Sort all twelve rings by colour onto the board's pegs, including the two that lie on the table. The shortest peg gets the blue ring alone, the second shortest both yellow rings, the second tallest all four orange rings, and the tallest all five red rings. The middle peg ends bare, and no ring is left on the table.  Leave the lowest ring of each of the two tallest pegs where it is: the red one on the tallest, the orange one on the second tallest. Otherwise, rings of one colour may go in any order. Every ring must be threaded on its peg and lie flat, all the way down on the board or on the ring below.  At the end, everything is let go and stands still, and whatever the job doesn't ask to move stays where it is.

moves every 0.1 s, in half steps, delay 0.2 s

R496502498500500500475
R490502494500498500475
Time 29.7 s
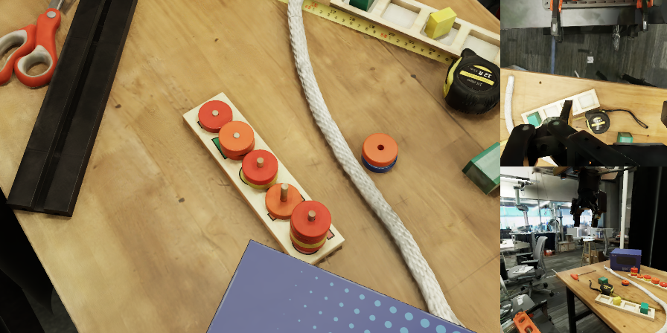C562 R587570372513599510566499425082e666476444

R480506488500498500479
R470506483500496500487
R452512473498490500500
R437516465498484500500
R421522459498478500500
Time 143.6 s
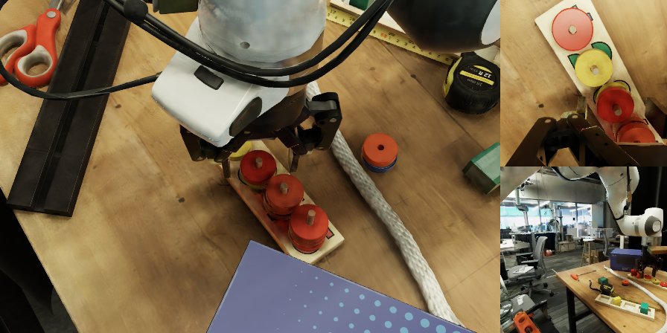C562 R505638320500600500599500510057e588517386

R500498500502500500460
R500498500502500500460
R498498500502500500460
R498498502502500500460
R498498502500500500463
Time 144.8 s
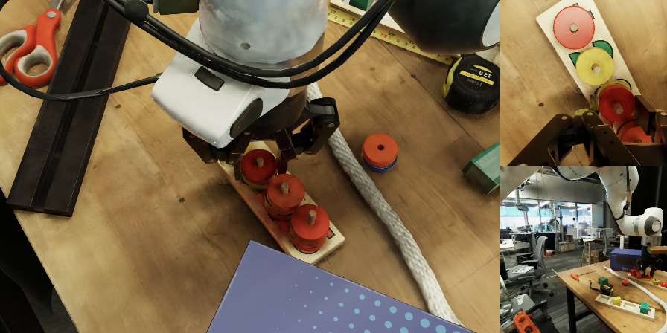C562 R505638319500600500599500510036e588517386

R510446508
R518434498
R526426488
R541430467
R551440447
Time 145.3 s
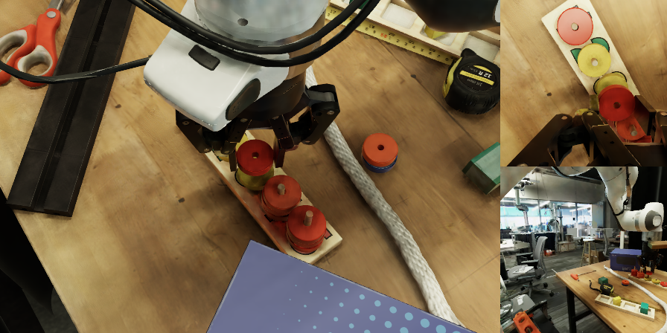C562 R504632319499600499599501510036e589515386

R551454445
R551474443
R543488449502506496490
R537496457502506498490
R525498468502506498490
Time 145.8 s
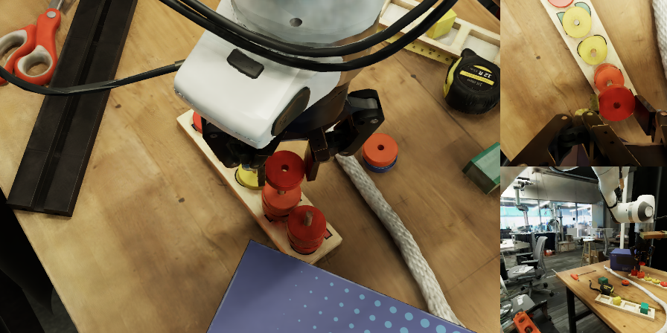C562 R510621310499600499599501513036e593510384

R518508476502506498490
R514514482
R510520486
R508520486
R506522490
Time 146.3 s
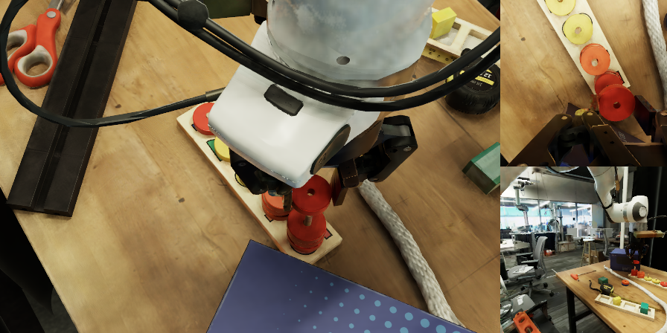C562 R516621304500600500599500512036e595511382

R502522490
R500520492
R498520492
R496518494
R496514492
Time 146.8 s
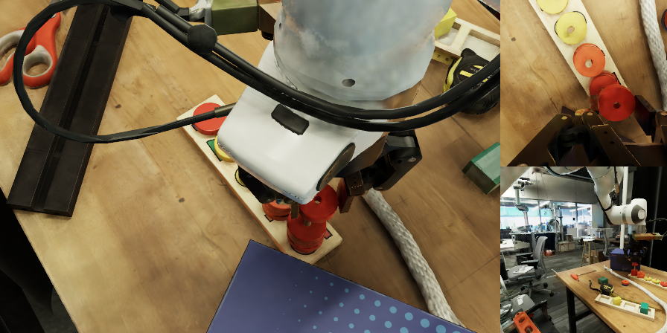C562 R517624304501600501599499512036e595512381

R496510492
R494508492
R494506492
R494506492
R494506492
R496506492
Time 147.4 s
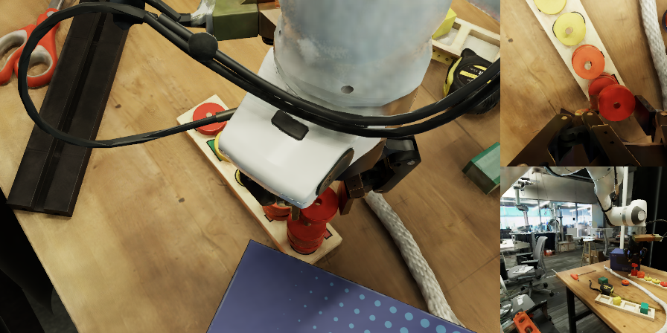C562 R517626304501600501599499512036e595512381

R496506494
R496504498
R496500500
hold
hold
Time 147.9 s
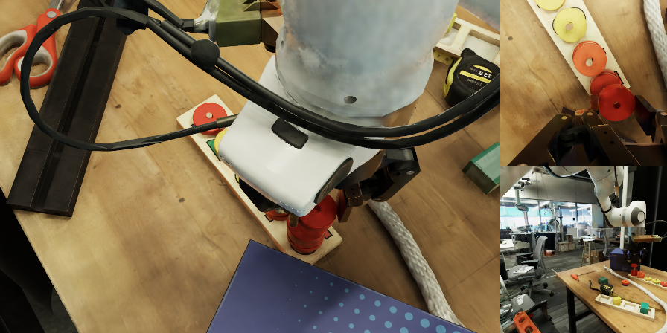C562 R517627302500600501600500510036e594513381

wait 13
R500500502
R496502502
R496502502
R496502502
R496502502
R496502502
R496502500
R496500500
R496500500
R496500498
hold
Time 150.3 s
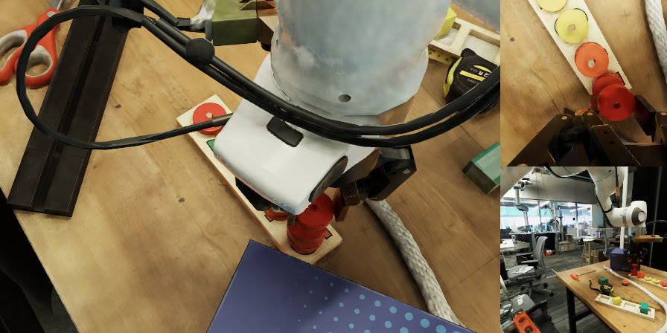C562 R517627303500600501600500510036e594514381

hold
hold
R500502500
R500504500
R500504500
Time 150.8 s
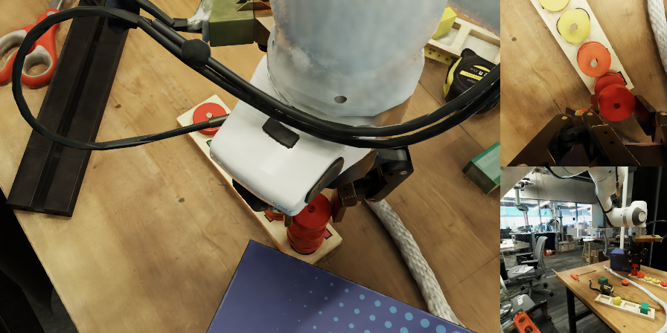C562 R516627302500600501600500509036e594514381

hold
hold
hold
hold
R500502500
R502502502
R502502500
R502502500
hold
hold
hold
R502502500
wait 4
R500506500498500502490
R500508500496500504490
R500514502
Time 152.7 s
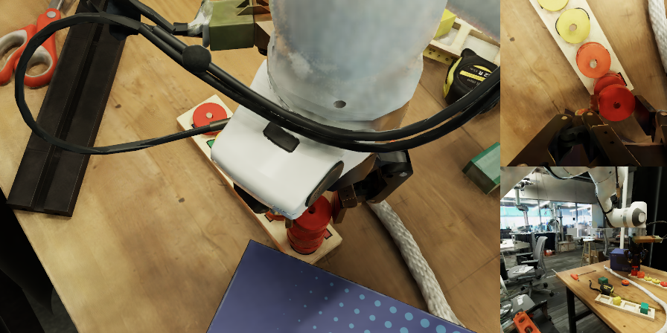C562 R516628302500600501600500510036e594515380

R502516502
R504512504
R502512502
R502512502
R502512502
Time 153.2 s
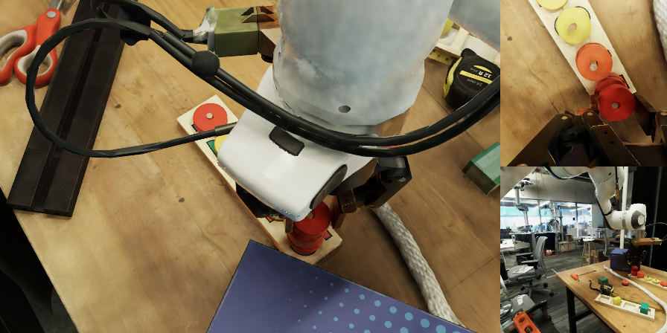C562 R516630302499600499599501510036e594515380

R500512502
R500508502500500498490
R500506502502500498490
hold
hold
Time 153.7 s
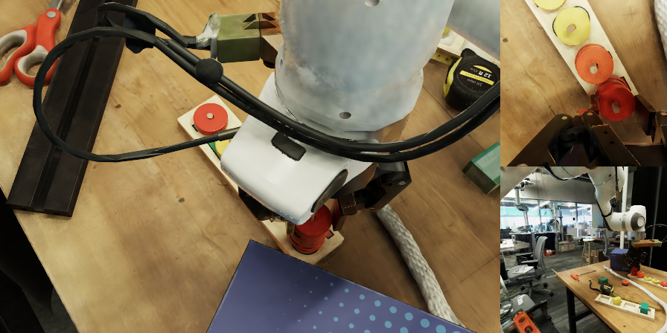C562 R517632303499600499599501510036e593515380

hold
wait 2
R500498500502500498522
R500498500502500498522
R500494500502500498522
R498488498500500500515
